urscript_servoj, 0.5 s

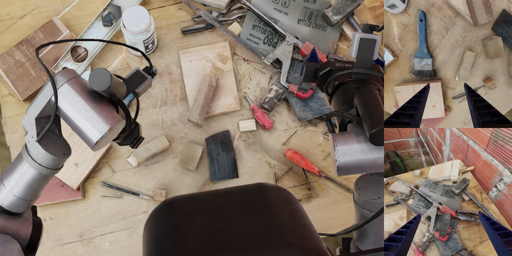R joints -4 -16 -12 -145 -8 89 -74, 404 -334 244, 80 -18 -57, -23 -97 -1, 103. L joints -41 32 -27 -113 46 109 85, 352 111 142, 13 -14 -98, -76 -65 0, 62. Camera 118 5 1117, 21 -3 -98, -16 -99 0
servoj([-0.0715, -0.2860, -0.2046, -2.5289, -0.1413, 1.5516, -1.2874]) # right
rq_move(0) # right
servoj([-0.7170, 0.5517, -0.4744, -1.9744, 0.8060, 1.9082, 1.4829]) # left
rq_move(102) # left

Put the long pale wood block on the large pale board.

servoj([-0.0401, -0.3588, -0.2535, -2.5304, -0.1638, 1.5540, -1.2019]) # right
servoj([-0.8696, 0.4580, -0.8444, -1.7528, 0.8128, 1.8233, 1.5884]) # left
rq_move(115) # left
